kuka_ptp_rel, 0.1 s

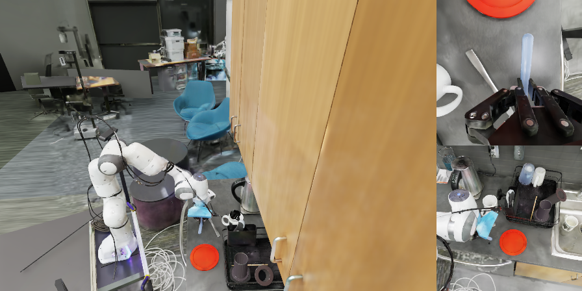R joints -7 -4 -11 -144 -1 141 -76, 437 -143 63, 1 0 -100, -85 52 -1, 15. Camera 81 -1112 1205, 37 77 -51, 90 -43 0

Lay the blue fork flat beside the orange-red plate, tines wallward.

PTP_REL {A1 -0.47, A2 -0.19, A3 0.00, A4 0.03, A5 0.04, A6 -0.29, A7 3.38}
GRIP(0.0)
